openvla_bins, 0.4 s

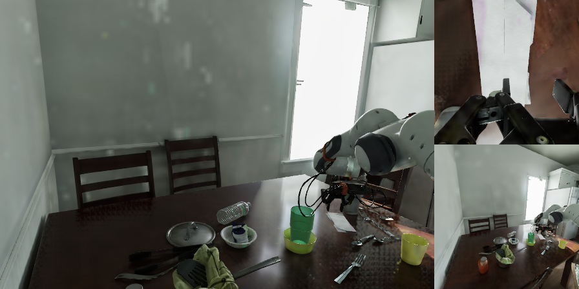R 521 287 1230, 0 91 40, -99 -5 10, 54. Camera 592, 3 -98 -22

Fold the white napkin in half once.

128 91 114 128 128 128 172
